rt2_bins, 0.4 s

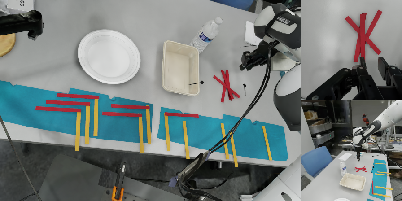R 709 -207 140, -2 0 -100, -44 90 0, 27. Camera 53 246 865, 45 -17 -88, 27 -91 31

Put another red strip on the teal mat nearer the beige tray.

0 134 123 128 129 127 129 179
